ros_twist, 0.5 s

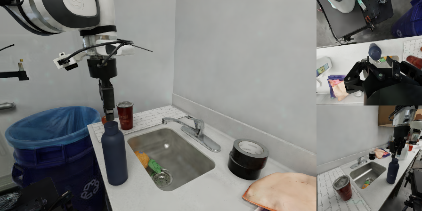R 364 73 251, -3 -2 -100, 36 93 -3, 65. Camera 173 -342 447, 65 67 -36, 71 -70 -1

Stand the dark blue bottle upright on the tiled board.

twist: {linear: {x: 0.000, y: 0.001, z: -0.001}, angular: {x: 0.00, y: 0.00, z: 0.01}}
gripper: {position: 0.065}
